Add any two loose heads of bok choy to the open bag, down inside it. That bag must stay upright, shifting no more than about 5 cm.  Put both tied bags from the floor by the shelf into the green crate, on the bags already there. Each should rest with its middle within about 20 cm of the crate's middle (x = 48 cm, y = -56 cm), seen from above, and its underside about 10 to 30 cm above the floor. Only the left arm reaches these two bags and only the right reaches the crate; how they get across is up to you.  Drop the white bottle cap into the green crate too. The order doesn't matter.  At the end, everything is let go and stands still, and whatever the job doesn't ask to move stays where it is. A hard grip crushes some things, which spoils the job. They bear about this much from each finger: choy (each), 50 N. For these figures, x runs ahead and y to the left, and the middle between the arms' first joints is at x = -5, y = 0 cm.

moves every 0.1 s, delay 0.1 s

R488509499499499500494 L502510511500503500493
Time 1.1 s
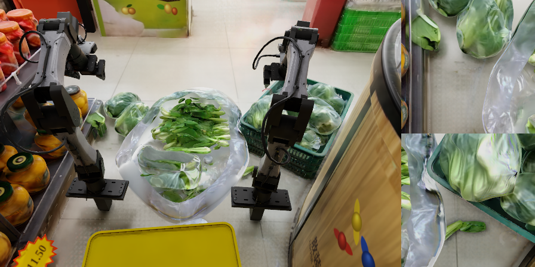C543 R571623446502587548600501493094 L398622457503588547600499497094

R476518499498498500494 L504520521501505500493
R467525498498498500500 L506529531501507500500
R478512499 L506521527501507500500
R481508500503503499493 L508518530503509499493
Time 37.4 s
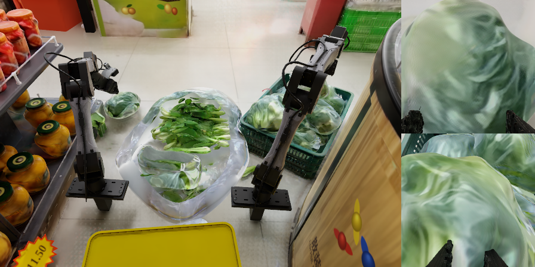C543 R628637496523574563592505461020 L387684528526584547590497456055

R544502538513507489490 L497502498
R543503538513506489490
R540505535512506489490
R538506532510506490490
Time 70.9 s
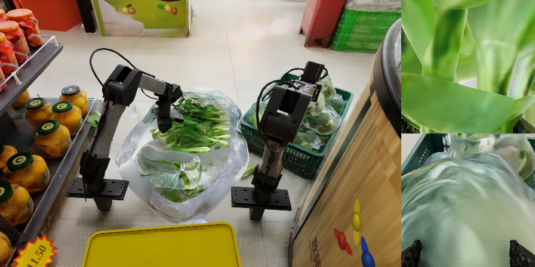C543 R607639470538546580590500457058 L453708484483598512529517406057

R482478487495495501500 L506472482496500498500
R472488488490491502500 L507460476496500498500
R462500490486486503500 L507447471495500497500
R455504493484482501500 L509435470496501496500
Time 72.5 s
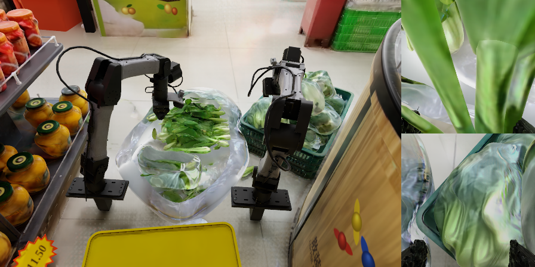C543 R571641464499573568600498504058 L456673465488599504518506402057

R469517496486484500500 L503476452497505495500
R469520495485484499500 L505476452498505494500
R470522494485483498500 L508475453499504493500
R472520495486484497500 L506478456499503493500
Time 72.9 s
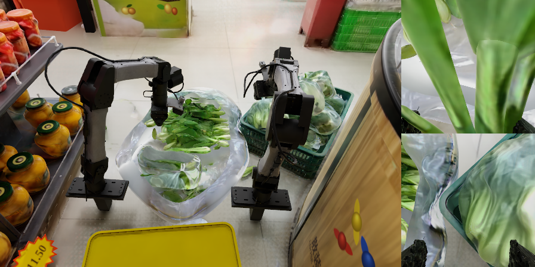C543 R560646463488581558598499521058 L456672450486599500509502400057

R473522494486484495500 L508478455500503492500
R473524494486483493500 L507478454500502492500
R477522495488485493500 L507480459500502492500
R479525494487485492500 L509480458500502491500
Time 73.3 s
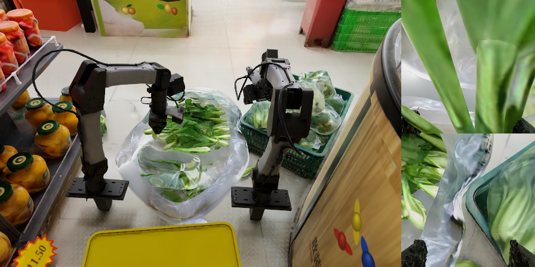C543 R550653462482586547593499537058 L458671438487599500503500400057

R480528494486485490500 L508481456499501492500
R483527494487486491500 L507482459499501492500
R483529494486485490500 L508482457499501491500
R483529494487484489500 L506482454498501492500
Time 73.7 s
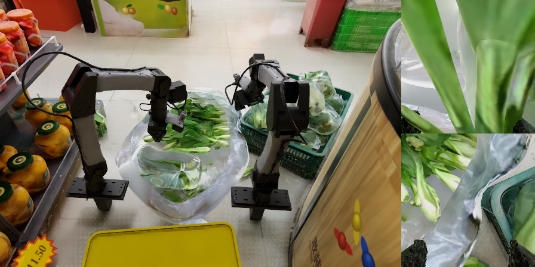C543 R543659462481590538587498548058 L459670428487599500498500400057

R485527494487485490500 L505483458498501492500
R482530493486484490500 L505483471498499492500
R481531493486483489500 L502483484498497493500
R485526493488485490500 L501484490499497493500
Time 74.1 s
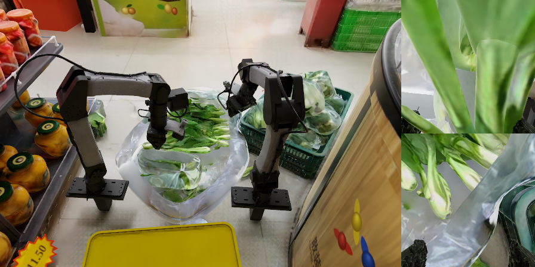C543 R537667461481594528579498561058 L461670418489599500494499400057

R485529492487484489500 L501484491499497493500
R486532493486482488500 L500484492499497493500
R489526494488485490500 L501483492499498493500
R492533492487485490500 L501485493499498494500
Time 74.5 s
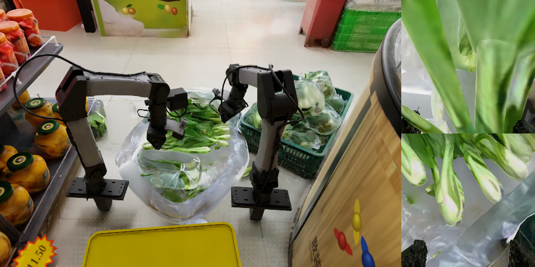C543 R529675462484597518569498572058 L461669418491600499496499400057

R496535491489486489500 L500490494499499497500
R496539492489486489500 L499495496
R498539493490487489500 L500497498
R502535495492489490500 L501498499
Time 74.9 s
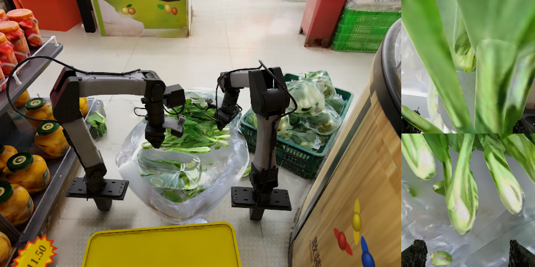C543 R526684460489599508560500580058 L460667416494600498498498400057

R505531495494491491500 L502498500
R506528494494492492500 L502498501
R506527491493493493500 L502498502
R507526489492493493500 L502498502
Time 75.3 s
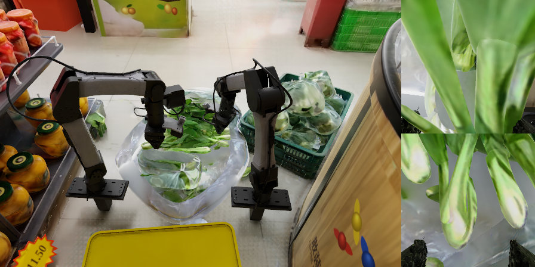C543 R525690462492599507555499584058 L460666416494600498497498400057

R506526488492494493500 L502498502
R506525487492494492500
R506524487492494492500
R507524487491494493500
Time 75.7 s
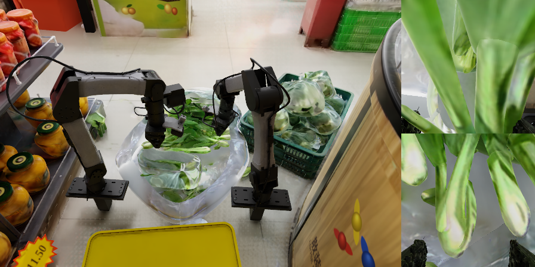C543 R525693462493600506553498585058 L461666416495600498497498400057

R508521487492495493500
R508519487492496493500
R508516486492496494500
R507515486492496494500
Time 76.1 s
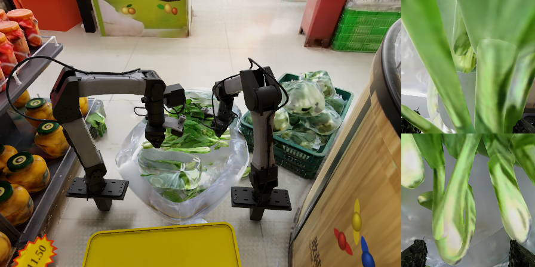C543 R525695463494600507551497586058 L461666416495600498497498400057

R507515486492496494500
R507515486492497494500
R507513486492497495500
R505507488494498496500
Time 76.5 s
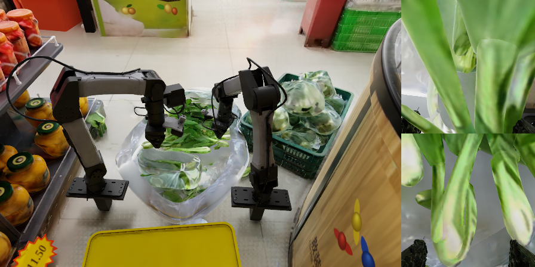C543 R526698462496600504549498587058 L461666416495600498497498400057

R504503490495499497500
R503501493497500498500
R502501495
R501500497
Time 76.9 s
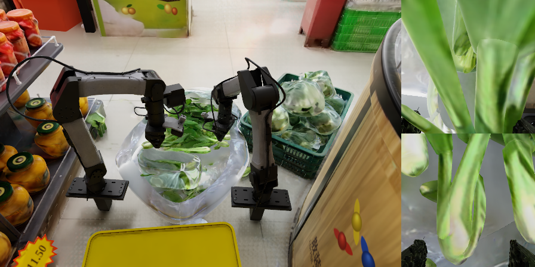C543 R527699459499600500548500588058 L461666416495600498497498400057

hold
hold
hold
hold
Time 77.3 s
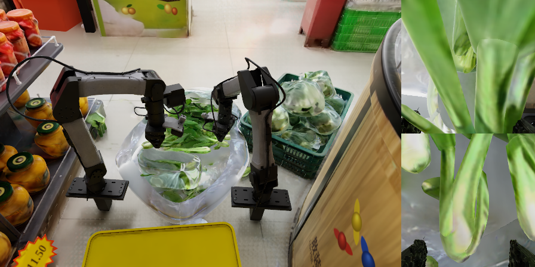C543 R527699459499600500548501588058 L461666416495600498497498400057

R499508500500499501500 L501514502500503500500
R499517499 L502528503500507500500
R499524501 L502541504500508501500
R497526505502498501500 L502550504500509501500
R495523511504498502500 L505550505501506500500
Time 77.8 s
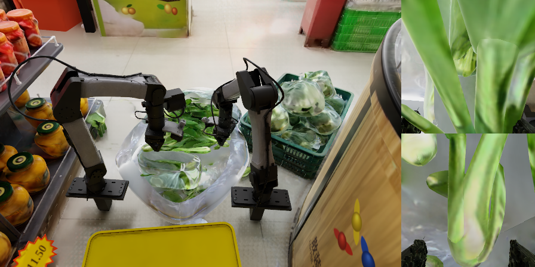C543 R528705455501600495548504588058 L460673416493600497492497400057

R494519514506498502500 L506549505502504498500
R494512515506499502500 L506547505502503497500
R495506513506499502500 L505546505502502497500
R495504513505499502495 L504543504502502498500
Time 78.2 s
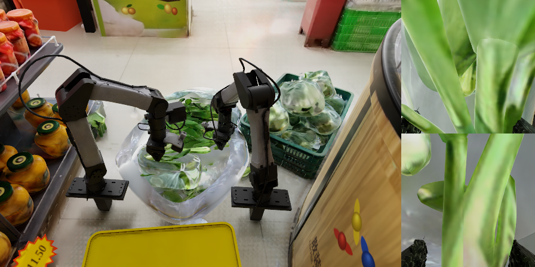C543 R528709456501600495547504588058 L460685415493600497489496401057

R495503513505499502495 L503541504
R495503512505499503492 L502530504502501498514
R494503511504499503492 L502520503502501498509
R494502509504499503492 L501512503
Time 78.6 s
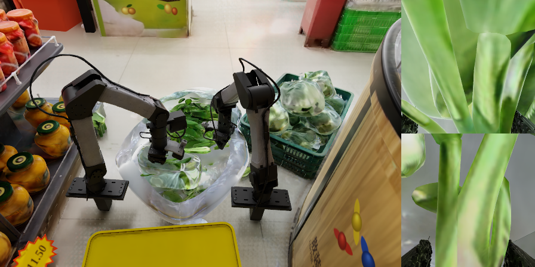C543 R528710457502600497547502588048 L461694416494600498489497401068

R495502507502499503492 L499511502
R496502506502500502492 L496511501
R496502505502500502492 L495511500
R497502506502501502492 L495509500
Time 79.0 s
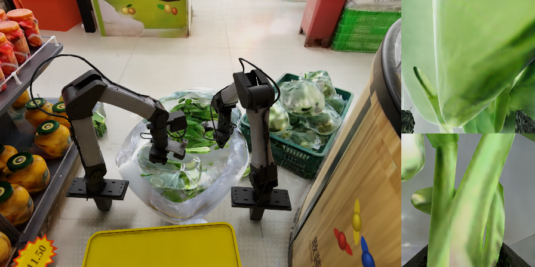C543 R528710457501600497546502589039 L462695416496600499488499401066

R497501506502501502492 L497506501
R498501506503501501492 L499503501
R498501506503501501492
R498501506503501501495
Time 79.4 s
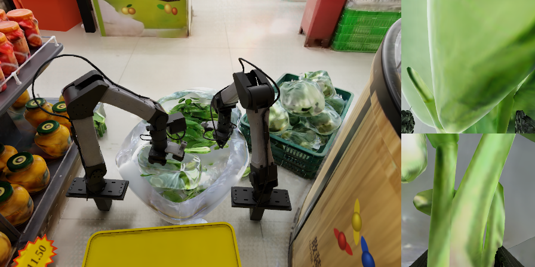C543 R528710457500600497546503589034 L461696417495600500488499401066

R498501506503501501495
R498500506502501501506
R498500506
R498500506 L499485499
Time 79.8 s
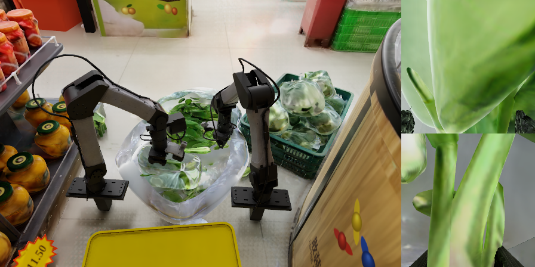C543 R528710457500600497546503589034 L461696417495600500488499401066

R499500506 L499470499
R498500506 L499464499
R498482506 L503448501
R498463506 L502439500
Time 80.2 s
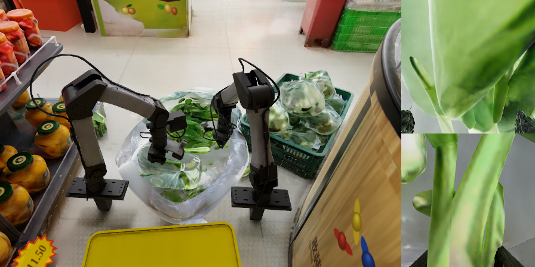C543 R528710457500600497546503589034 L461692417493600499488498401066

R496442504504500503500 L499432499
R495422502505499506500 L494431496
R495429501505500506500 L490450494
R494423497505499509500 L480455497498496501500
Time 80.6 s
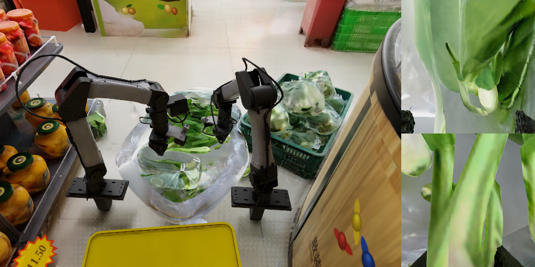C543 R526698459497600502545500589033 L464673419497600501488501401066

R494422489503499510500 L472456502498493500500
R494423483502498511500 L467459509500489497500
R494423482503498511500 L467464511501488494500
R495429480502498510500 L465473510500488494500
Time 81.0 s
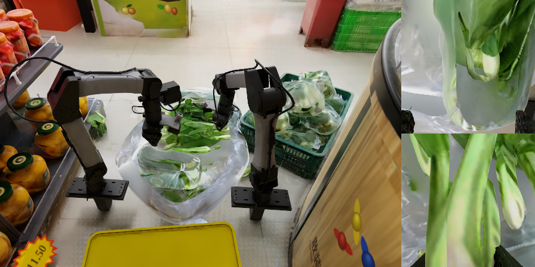C543 R523683460489599507543498590033 L456666422496600501497501400066

R499447480500499507500 L474482504499492495500
R494453474499499506500 L474487503498492495500
R488455467499499506500 L472488503498491494500
R482451462500499506500 L468487506498489493500
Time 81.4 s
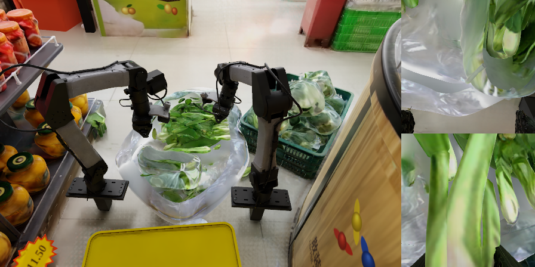C543 R521671456483598509541499591033 L446661428500600503512503401066

R484456468501499506500 L477488502499493494500
R482464466501500505500 L479488500499494493500
R481473462500502503500 L478489501498493493500
R476478455499502502500 L471488505498490491500
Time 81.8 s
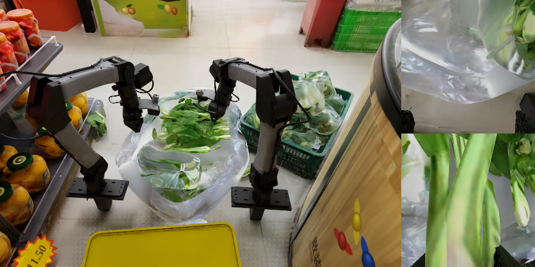C543 R514664450478597510538499593033 L438659433503600504523503403066

R485482460498503501500 L479489502499493493500
R490486462498504500500 L482488501500494492500
R490488462498505500500 L482487502500494491500
R486489456499504499500 L476486507500490490500
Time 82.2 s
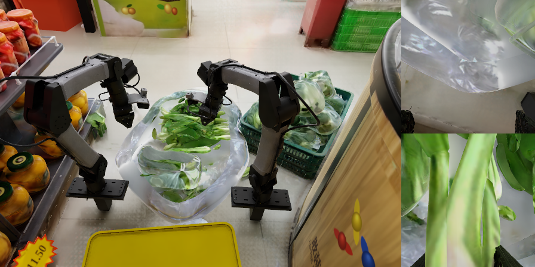C543 R504663439476597508535501594033 L427658437508600505537502407066

R490487465500504500500 L483486504501493492500
R491486468501505500500 L486484505502494491500
R490487468501506499500 L485482509503493490500
R486488463501505499500 L479479514503490490500
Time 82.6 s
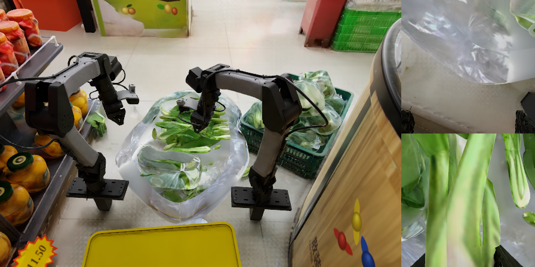C543 R498663429477597506533502594033 L419658440510599505547500412066

R491487469501504500500 L486481511503493491500
R493492473502506500500 L499485505502499493500
R491497474502506500500 L507489499501502494500
R488500473503505501500 L510489498501503495500
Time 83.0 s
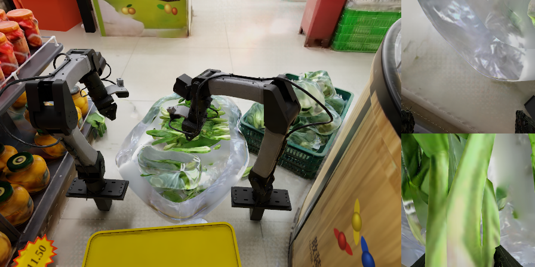C543 R490664417479598505532502595033 L412655444514599508555499417066

R492510482503505502500 L509489499502502495500
R499522494503506502500 L509489499502502495500
R503518502503506502500 L509489499501501495500
R501519506504505503500 L507490499501501496500
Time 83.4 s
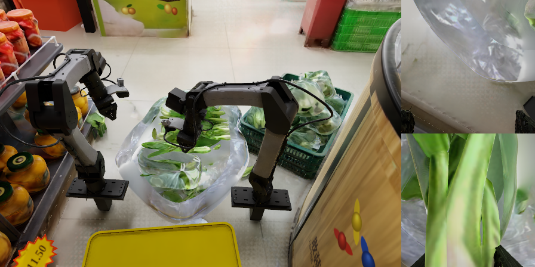C543 R489673411481598503533504594033 L413655444516598509554499416066

R497521507505504504500 L505493499501501497500
R499519506504504503500 L503497498
R499521506504503502500 L502499498
R496519507504503503500
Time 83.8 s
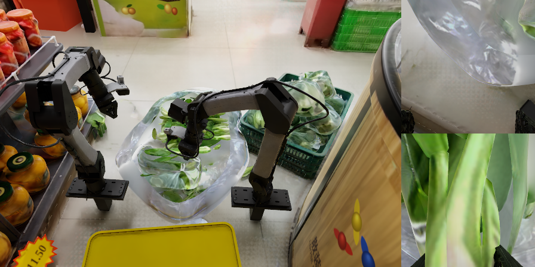C543 R489681411479598504534503594033 L414653443518598509554497416066

R496519507504503502500
R497511506503503502500
R497507506503502502500
R498506505503502502500
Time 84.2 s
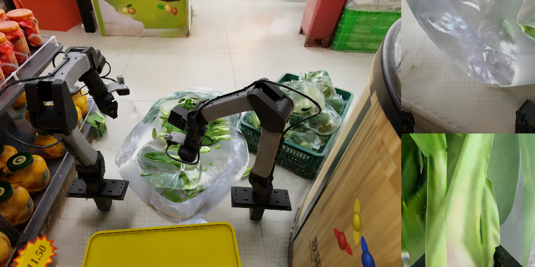C543 R488688412478597505534503594033 L414653443519598509554497416066

R500508504503502501500
R501507503502503500500
R501506503502503500500
R501505503502502500500
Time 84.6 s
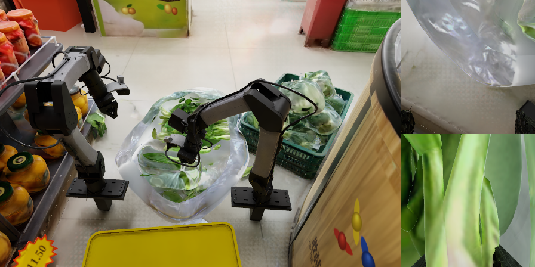C543 R487692412477597506534503594032 L414653443519598509553498416066

R502505502502502500506
R503505502502502499500
R503502502502502499500
R504501502501503499500
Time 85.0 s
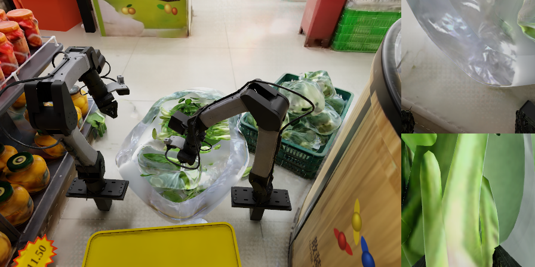C543 R486694413476597506534502594032 L414653443519598509553498415066

R505500501501503498500
R505499501501503498500
R506499501501503498500
R506498501501503498500
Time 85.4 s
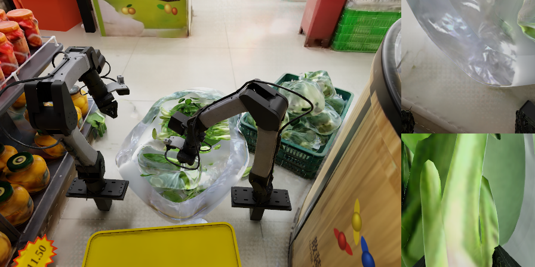C543 R486694413476597506534502594031 L414653443519598509553498415066

R506498501501502498500
R506499501
R506499501
R505499501
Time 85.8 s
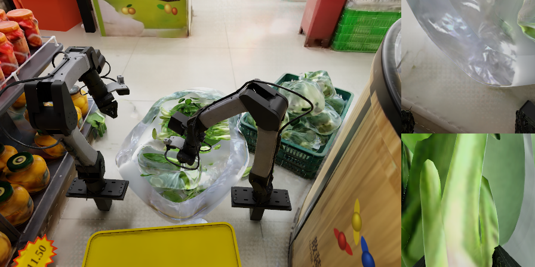C543 R486694413476597507535502594031 L414653443519598509553498415066

R505498501
R503498500
R503498500
R502498499
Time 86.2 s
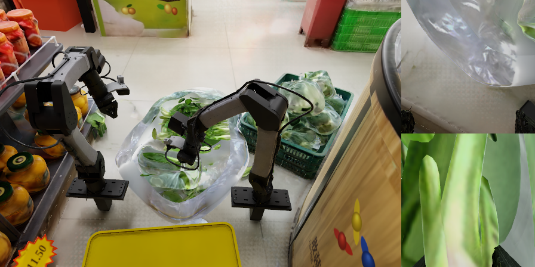C543 R486695413477597508535501593031 L414653443519598509553498415066

R502498499
R501498499
hold
hold
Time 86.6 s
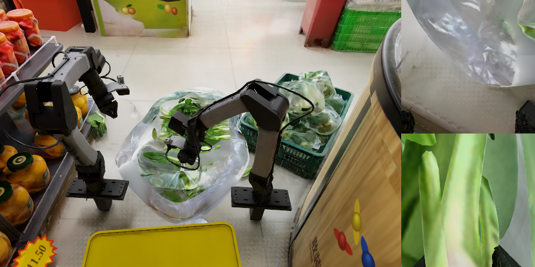C543 R487694413477597509536500593031 L414653443519598509553498415066

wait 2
R498499499
R498499499
R498499499
R498499500
R498499500
R498499500500500501516
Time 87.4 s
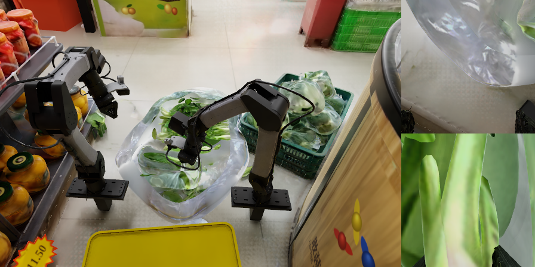C543 R487694413478597508536500593031 L414653443519598509553498416066

R498499500500500501515
R498499501500500501509
hold
hold
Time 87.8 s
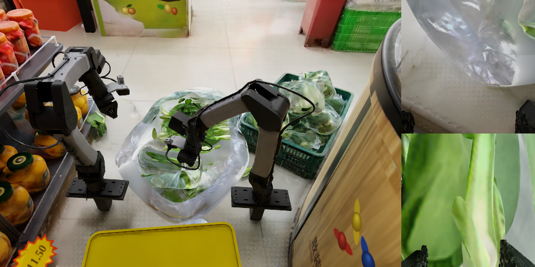C543 R487694413477597508536500593045 L414653443519598509553498416066

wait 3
R498481500
R499461500
R498442500
R497431501
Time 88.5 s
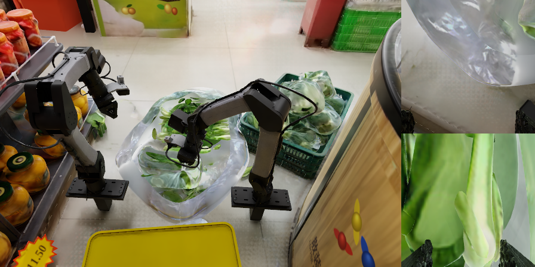C543 R486686413477597509536500593045 L414653443519598509553498416066

R504434501
R513441500498500496500
R526457507498503495500
R535469516498505496500
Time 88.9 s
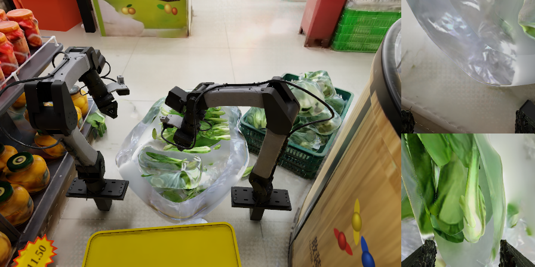C543 R485666416474596510537500593045 L414653443519598509553498416066

R541477521498507497500
R529483515499504498500
R524483516500503500500
R525484519500503501500
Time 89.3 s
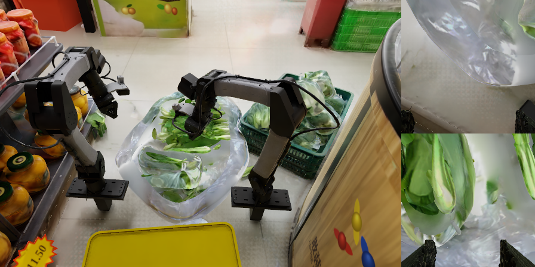C543 R496661422478597511545500590045 L414653443519598509553498416066

R530482526500505502500
R523483521501503503500
R522483520501502503500
R523483520501502503500
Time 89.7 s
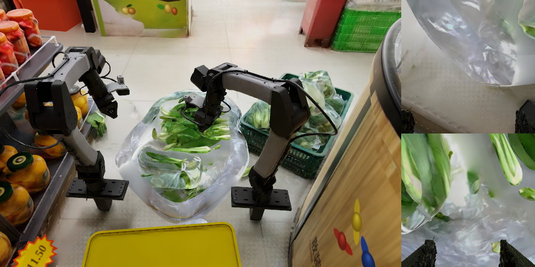C543 R505659430479597513552500586045 L414653443519598509553498416066

R528482525501504503500
R522484520501502503500
R517486516501501502500
R514489514500500502500
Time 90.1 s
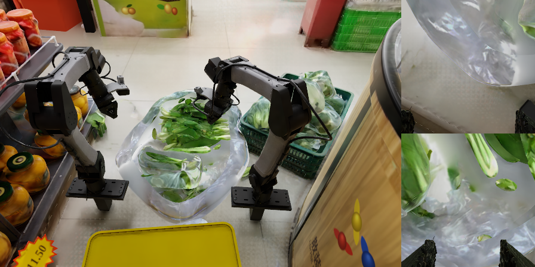C543 R514655437479596516558500582045 L414653443519598509553498416066

R513490514500501502500
R511492513
R508495510499500501500
R506497509
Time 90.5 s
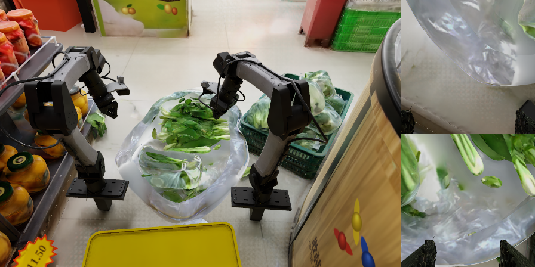C543 R519652441478596518560499580045 L414653443519598509553498416066

R505498509
R504498509498500501500
R504498508
R504497508
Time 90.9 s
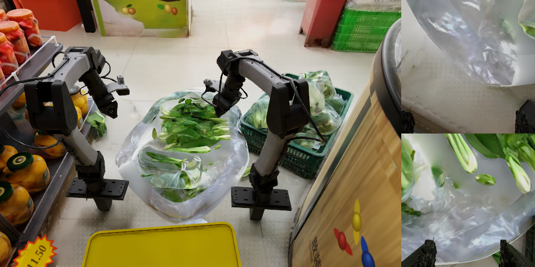C543 R521651444479596518561499579045 L414653443519598509553498416066

R503498507499500501500
R500498505
R498500504
R498500503
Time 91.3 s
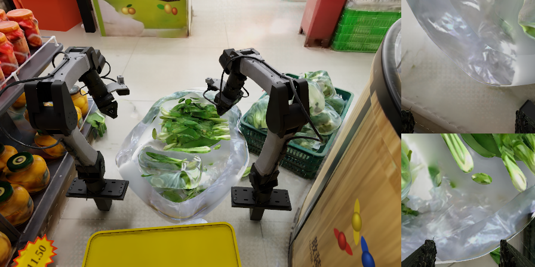C543 R522651444479596518562499578045 L414653443519598509553498416066

R498500503
R498500504
R498500503
R499499502
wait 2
